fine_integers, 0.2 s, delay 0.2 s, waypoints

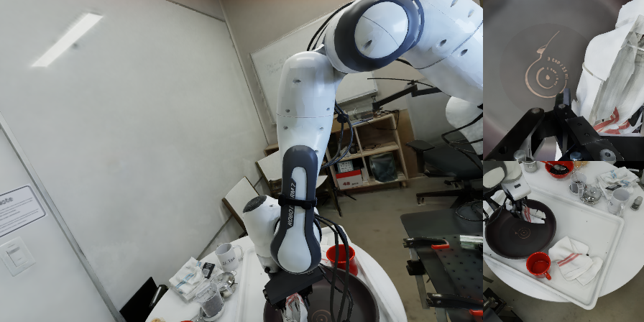R 524 77 82, -2 -1 -100, 86 51 -2, 54. Camera 301 570 649, 40 -89 -21, -88 -32 -34
52372,7663,8208,-15551,-27218,325,5438

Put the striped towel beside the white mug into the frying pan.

52355,7639,7974,-15764,-27146,59,7520
